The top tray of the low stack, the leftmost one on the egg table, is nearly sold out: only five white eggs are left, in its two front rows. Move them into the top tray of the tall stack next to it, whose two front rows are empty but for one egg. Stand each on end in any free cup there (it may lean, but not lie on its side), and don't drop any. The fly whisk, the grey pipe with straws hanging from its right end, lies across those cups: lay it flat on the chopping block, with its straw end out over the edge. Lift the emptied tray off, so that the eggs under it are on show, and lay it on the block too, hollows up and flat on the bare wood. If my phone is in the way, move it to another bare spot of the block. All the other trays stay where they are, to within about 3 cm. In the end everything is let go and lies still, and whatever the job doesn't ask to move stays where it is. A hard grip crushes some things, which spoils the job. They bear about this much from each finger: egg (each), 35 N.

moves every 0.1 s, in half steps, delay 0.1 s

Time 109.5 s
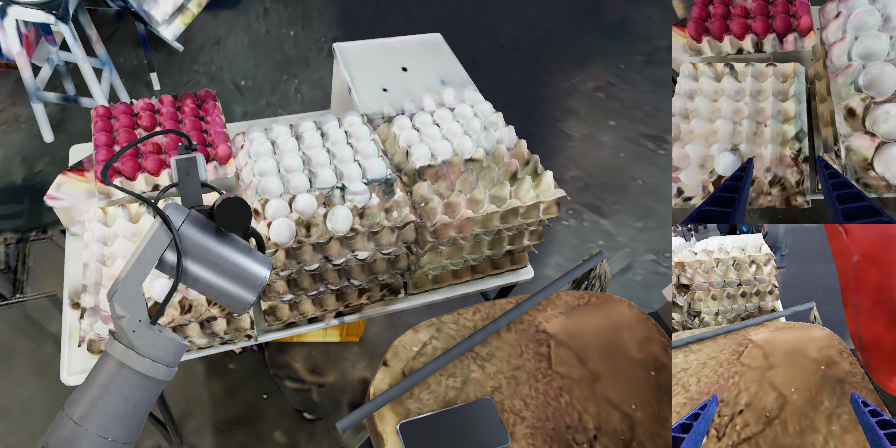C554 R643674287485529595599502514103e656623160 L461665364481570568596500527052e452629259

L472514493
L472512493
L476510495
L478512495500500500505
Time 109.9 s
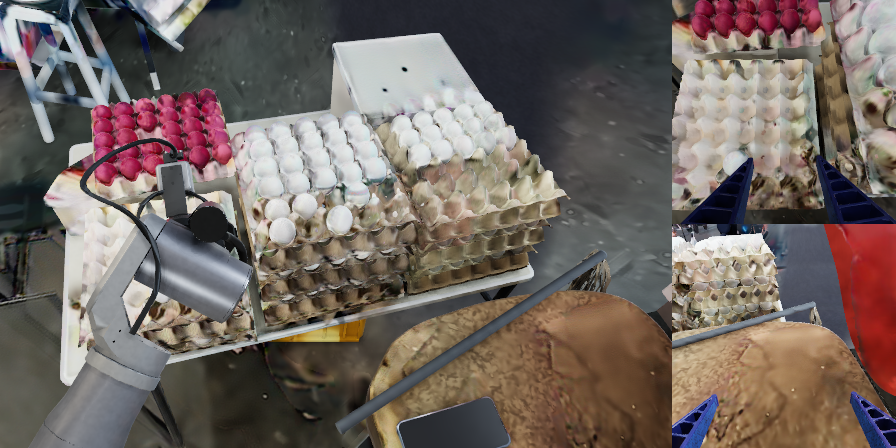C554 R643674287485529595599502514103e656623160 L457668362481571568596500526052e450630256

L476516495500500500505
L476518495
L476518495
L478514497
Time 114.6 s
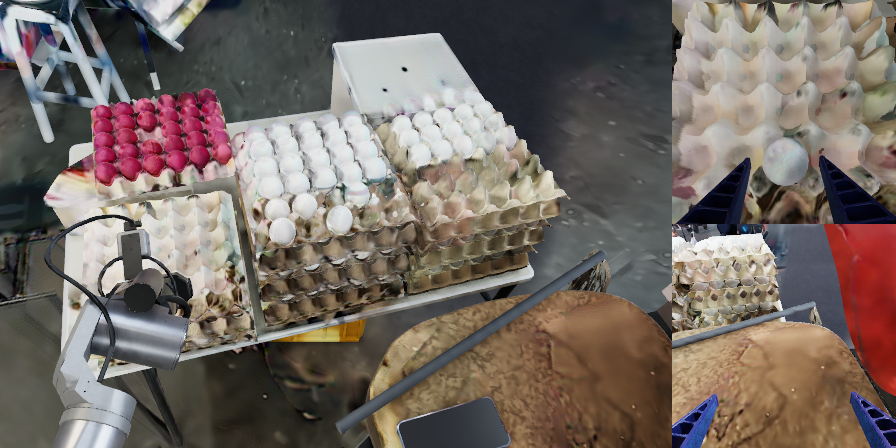C554 R643674287485529595599502514103e656623160 L436702359482571568596500526056e451639248

L500508502
L500508502
L498508502
L498508504
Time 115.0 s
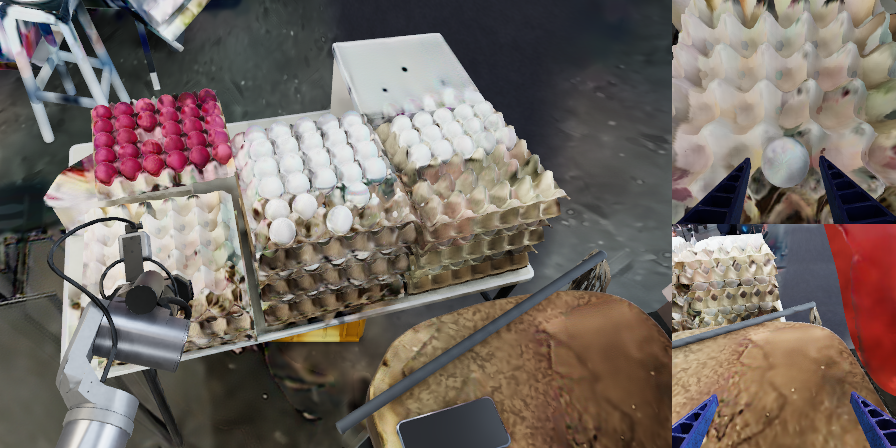C554 R643674287485529595599502514103e656623160 L436704360481571568596500526056e452640249

L498508504
L500508504
L500508502
L500508502
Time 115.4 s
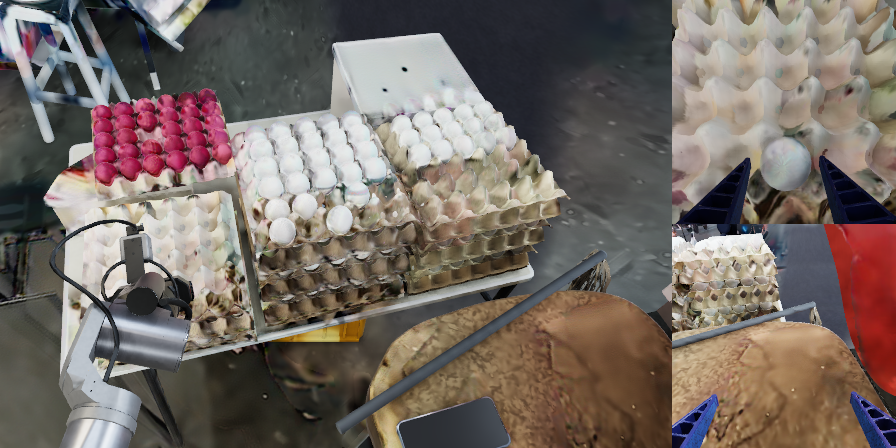C554 R643674287485529595599502514103e656623160 L436706360481571568596500526056e453640250

L500508502
L500508504
L500504504500500500494
L500502502500500500494
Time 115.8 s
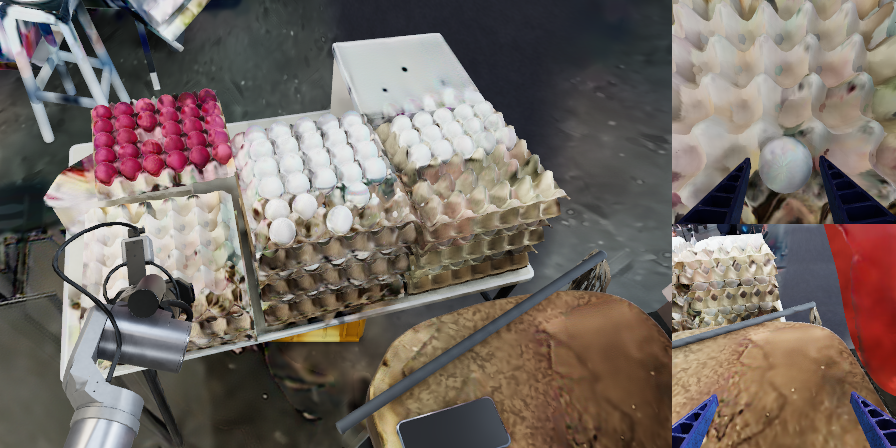C554 R643674287485529595599502514103e656623160 L436707360481571568596500526055e453641250

L500500502500500500488
L500500502500500500488
L502498502500500500488
L500498500500500500488
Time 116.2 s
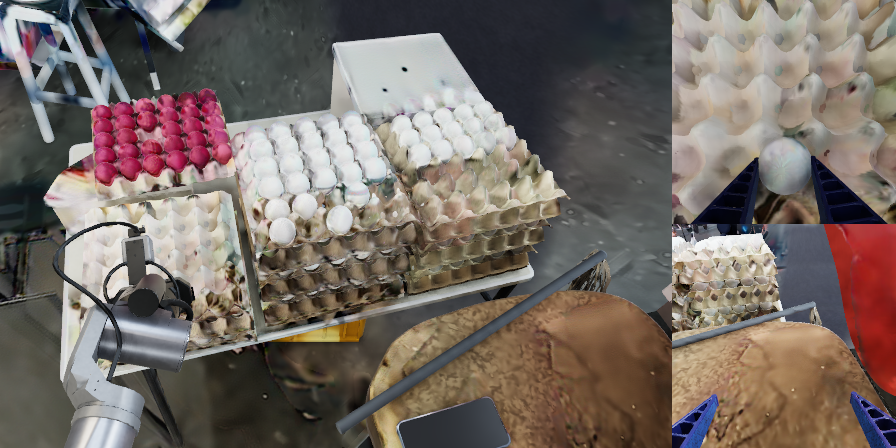C554 R643674287485529595599502514103e656623160 L436708361481571568596500526042e453641250

L500500500500500500494
L502464494500500500494
L503430488500500500494
L520402493502502502504
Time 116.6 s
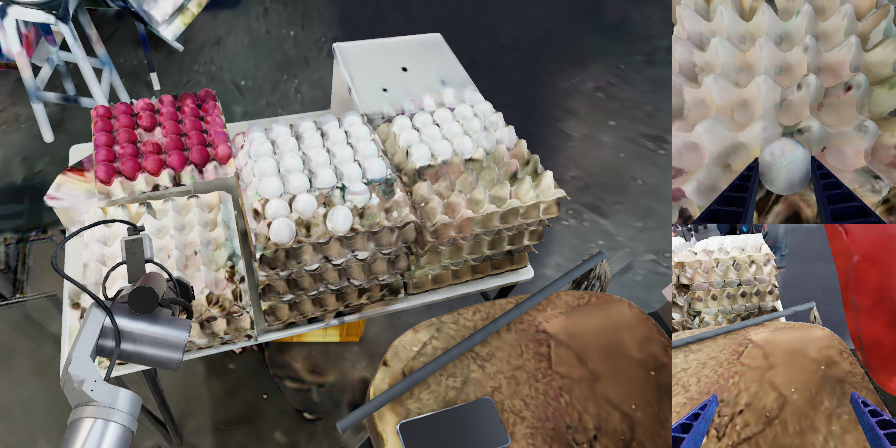C554 R643674287485529595599502514103e656623160 L436703359481571568596500527041e452639249

L540398496
L562402505
L577410510502504500500
L587412516502506500500
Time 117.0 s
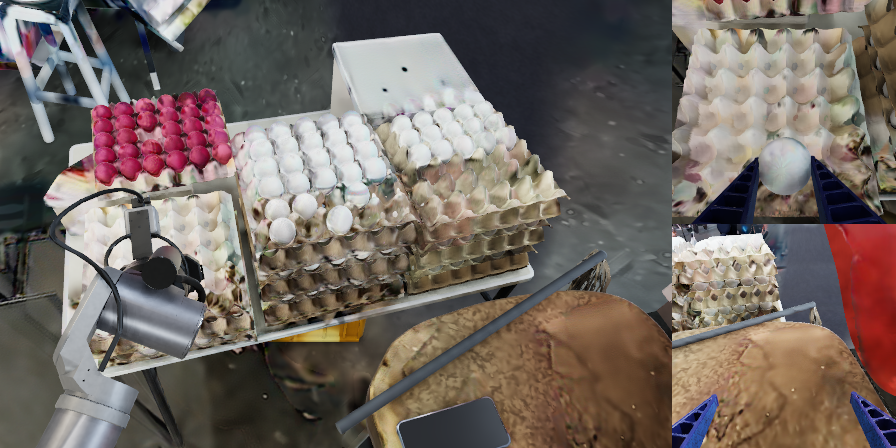C554 R643674287485529595599502514103e656623160 L445684358481571567596500526041e448634249

L583412516502506500500
L585416514502506500500
L585418514
L563446513e526496535
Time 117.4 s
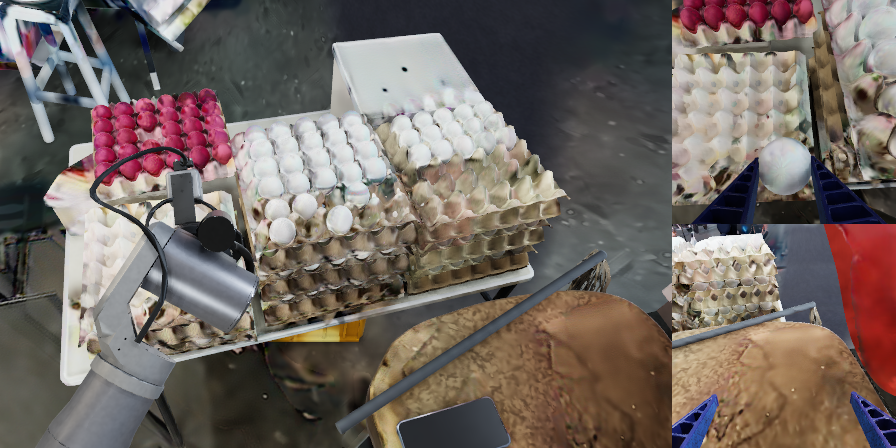C554 R643674287485529595599502514103e656623160 L463667361484571568597500524041e450631256

L537472510e519504519
L524486505500502500500
L524482507
L526482507
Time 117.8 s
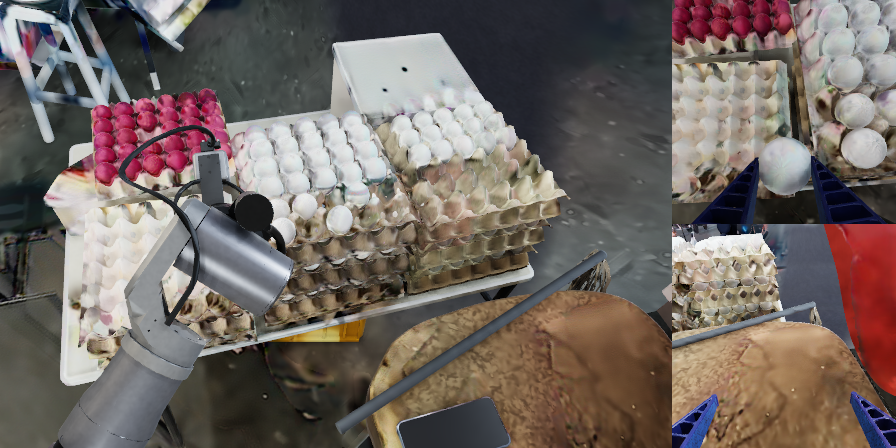C554 R643674287485529595599502514103e656623160 L471661363484571569598500522041e454630261

L518488505
L520492505
L524492505
L528490507
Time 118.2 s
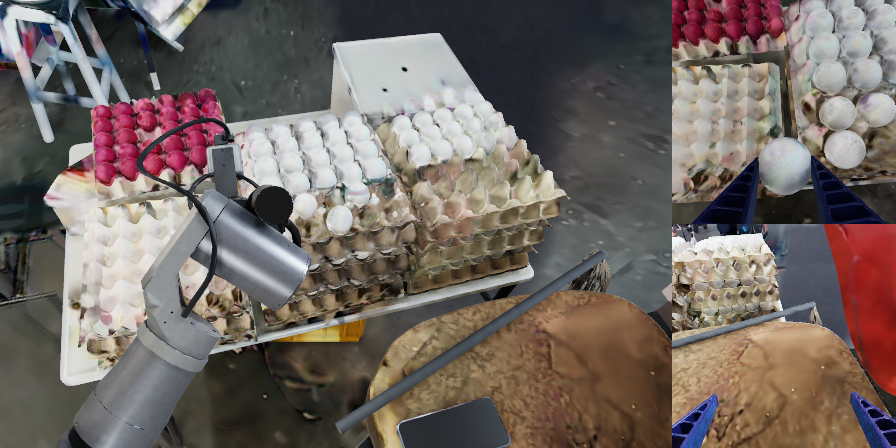C554 R643674287485529595599502514103e656623160 L475659363485571569598500522041e457629264

L526492509
L524494507
L524494507
L524496509
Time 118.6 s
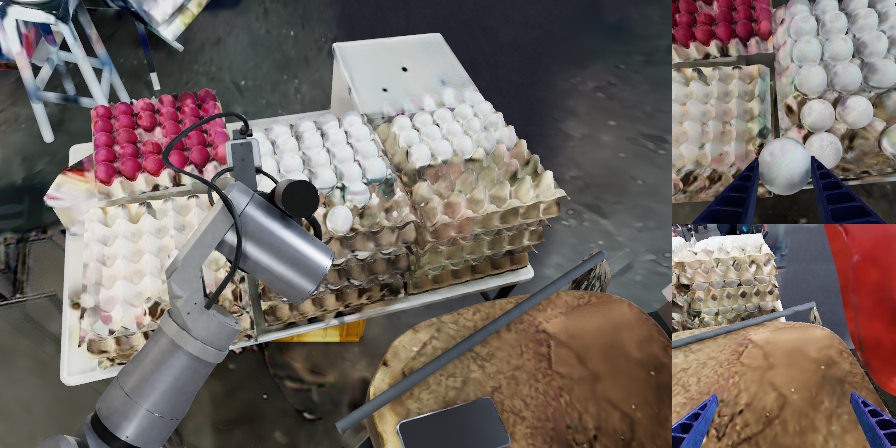C554 R643674287485529595599502514103e656623160 L481658365485571569598500522041e460629267

L528498509
L526498509
L524498509
L524498509
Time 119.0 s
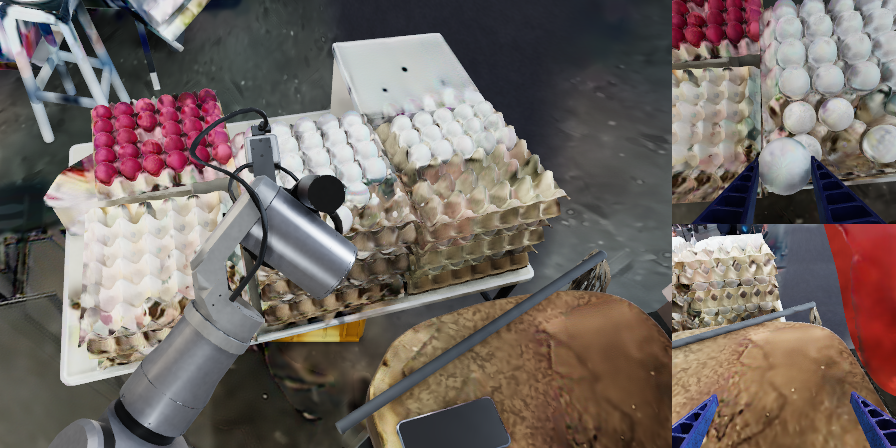C554 R643674287485529595599502514103e656623160 L486658367485571569598500522041e464629270

L526500509
L528500509
L526500509
L524500509
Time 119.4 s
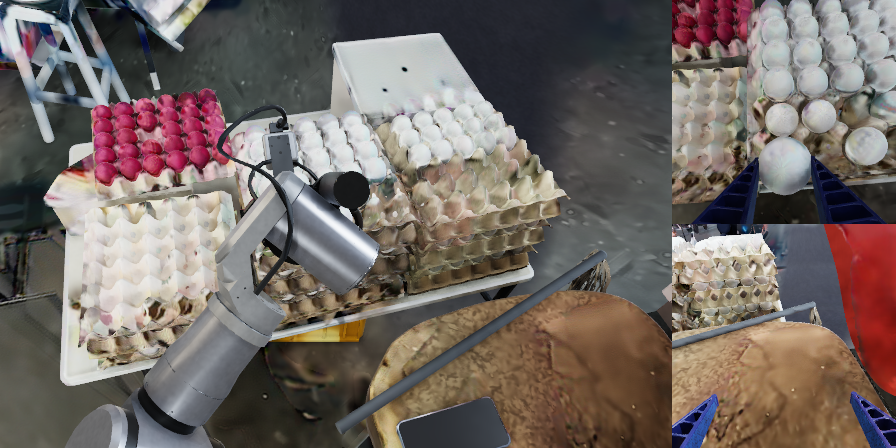C554 R643674287485529595599502514103e656623160 L492658368485571569598500522041e468629272

L524500509
L526500509
L526498509
L526500509
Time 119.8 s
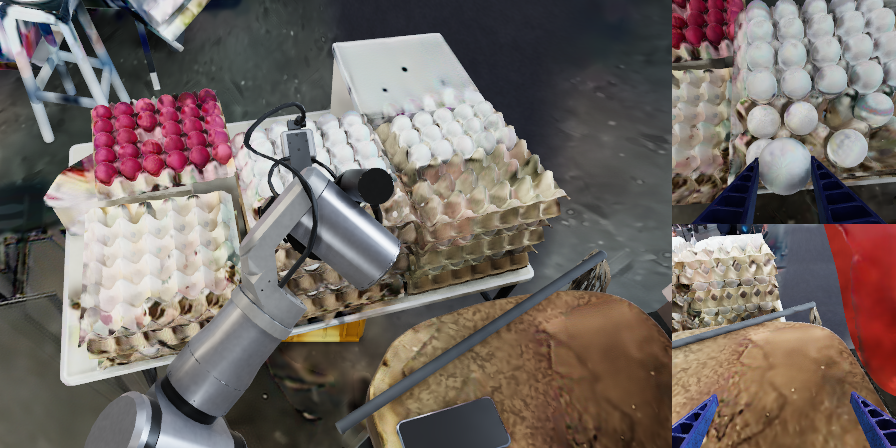C554 R643674287485529595599502514103e656623160 L497658370485571569598500522041e472629275

L524500509
L524500507
L524498509
L526500509
